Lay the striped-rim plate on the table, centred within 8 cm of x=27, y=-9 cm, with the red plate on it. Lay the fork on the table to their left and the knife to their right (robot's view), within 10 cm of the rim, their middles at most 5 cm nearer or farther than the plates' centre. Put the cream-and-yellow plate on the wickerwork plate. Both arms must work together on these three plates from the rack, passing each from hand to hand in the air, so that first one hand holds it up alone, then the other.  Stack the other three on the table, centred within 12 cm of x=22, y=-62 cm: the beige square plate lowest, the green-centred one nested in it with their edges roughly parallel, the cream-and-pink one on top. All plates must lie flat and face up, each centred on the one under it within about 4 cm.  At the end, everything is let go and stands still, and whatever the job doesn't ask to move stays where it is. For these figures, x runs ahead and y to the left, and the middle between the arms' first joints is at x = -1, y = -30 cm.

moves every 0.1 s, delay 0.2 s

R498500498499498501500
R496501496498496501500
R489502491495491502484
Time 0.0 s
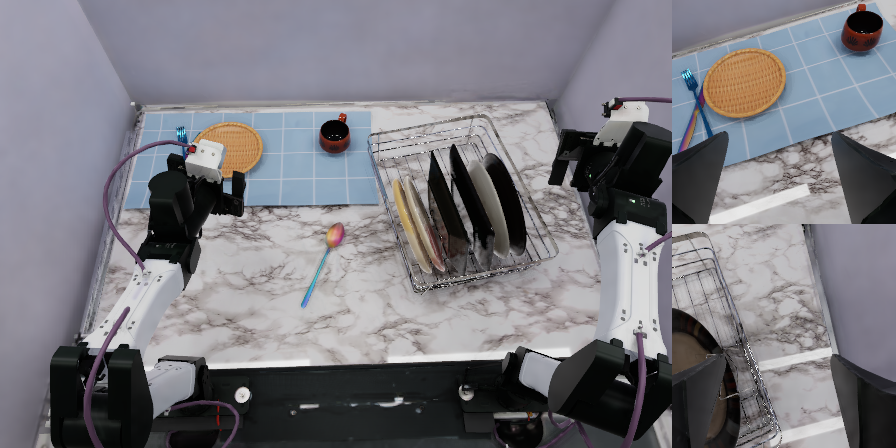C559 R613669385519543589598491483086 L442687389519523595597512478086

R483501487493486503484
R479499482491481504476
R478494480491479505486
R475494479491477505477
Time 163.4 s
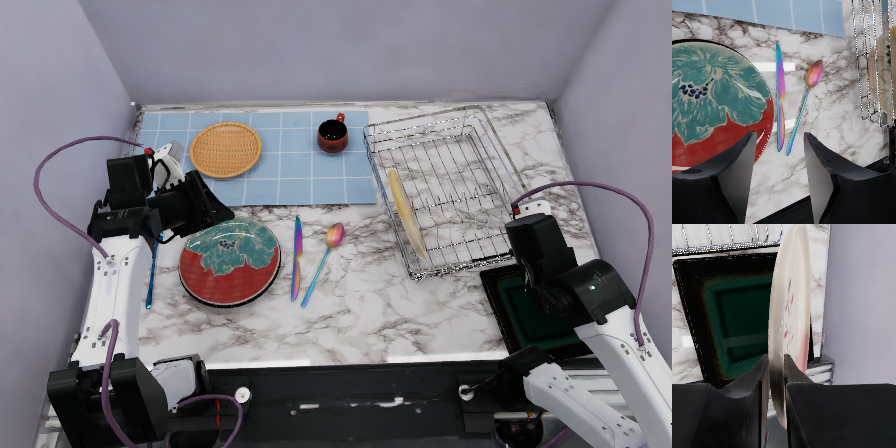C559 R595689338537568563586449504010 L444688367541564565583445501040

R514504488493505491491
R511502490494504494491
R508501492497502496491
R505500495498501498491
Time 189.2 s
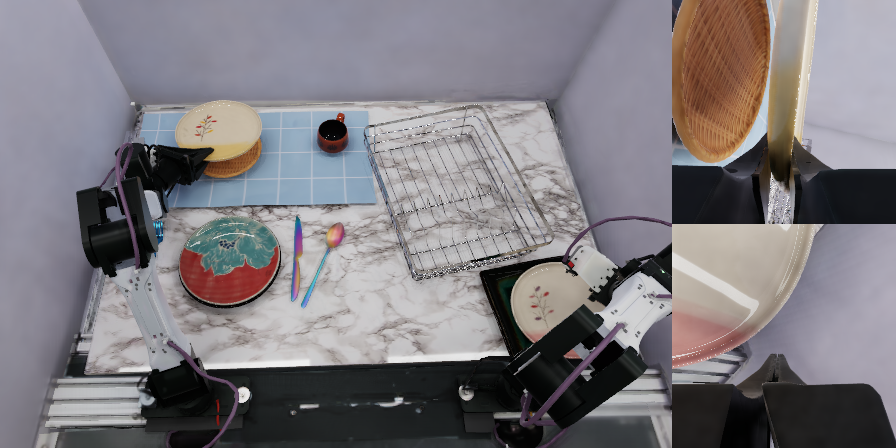C559 R643716331530589534560455566000 L422719429537529588510404527012

R502498502
R502498502
R502498501
R502498501
R502498501
R501498502
R501498502
R502498501
R503501501 L501505500
R503504501 L502509499
R505512501 L504520499
R505520500 L504531498
R504527498 L503538498497499501504
R503528497 L504542496494499501500
R504524499 L505534494487499503514
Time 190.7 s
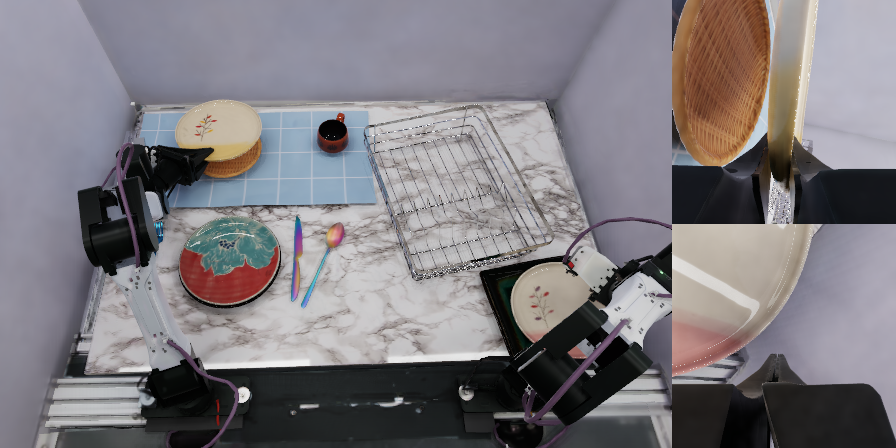C559 R644719331530589534560455566000 L422721430537528589510404526012

R503521500 L505526493483499505512
R500517501 L505521492476500508513
R495516499 L503516491471500510500
R489513499 L501508489470500511507
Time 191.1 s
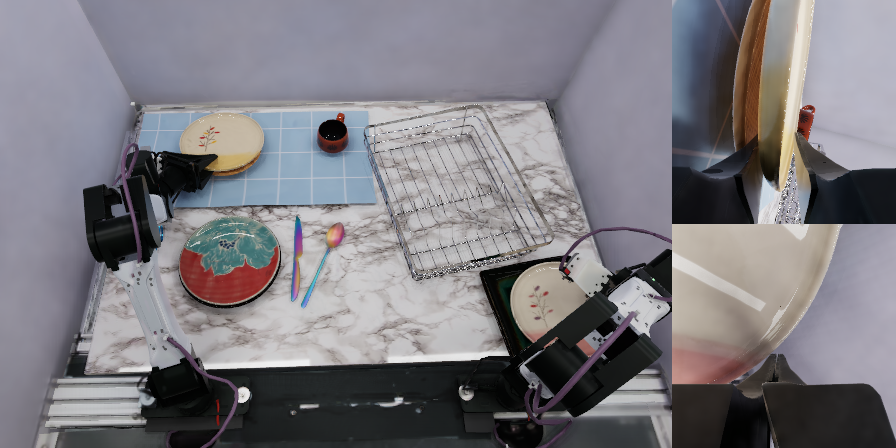C559 R645725332532589534560453565000 L422728429536535587511406533024

R483512499500499503500 L501507484471500511505
R479511498499499504500 L498516471472500508506
R476510498499500504500 L496525459473500506500
R475509498499501504500 L492527448477500504505
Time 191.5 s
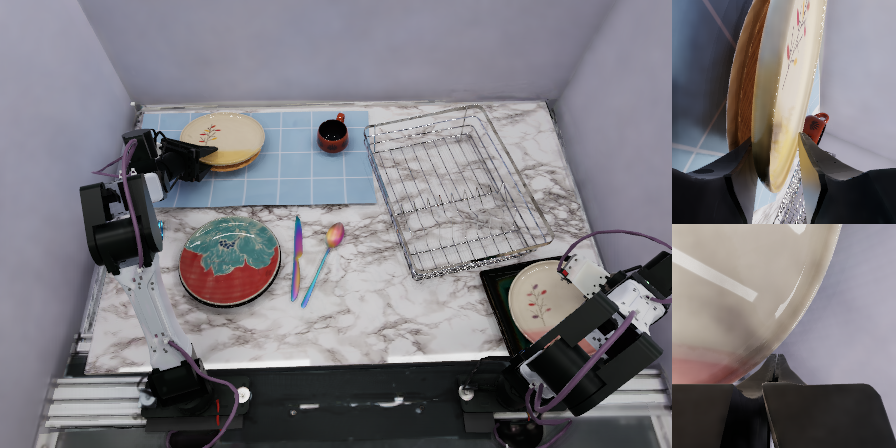C559 R646726332534587535558451565000 L422724431532552579519414548031

R474509497499501505500 L490522443482500502500
R475509495498502505500 L486510439486500501500
R476509494498502505500 L484501440488500500500
R478511493497502506500 L491500452490502499500
